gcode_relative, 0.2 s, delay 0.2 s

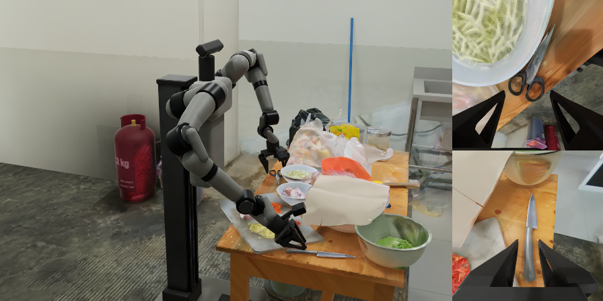R 482 -292 36, 77 20 -61, 25 -97 0, 36. L 230 305 35, 12 4 -99, -76 -64 -12, 80. Base. Camera 736 -1678 865, -33 88 -34, 94 35 0

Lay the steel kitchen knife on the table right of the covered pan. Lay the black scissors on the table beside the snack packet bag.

T1 G91 G1 X-13.7 Y-3.7 Z27.6 A-0.5 B0.1 C-0.1 S36.7
T2 G91 G1 X1.5 Y2.3 Z25.9 A0.2 B-0.3 C0.1 S79.2
